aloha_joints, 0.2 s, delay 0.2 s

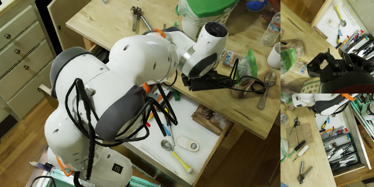R joints -2 -3 -26 -135 0 134 -54, 445 -234 84, 3 2 -100, -42 91 0, 43. Camera -185 -219 1032, 48 17 -86, 33 -94 0
[-0.040, -0.047, -0.453, -2.350, 0.004, 2.340, -0.942, 0.48]

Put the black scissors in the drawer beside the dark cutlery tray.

[-0.015, 0.364, -0.410, -1.875, 0.168, 2.213, -0.679, 0.48]
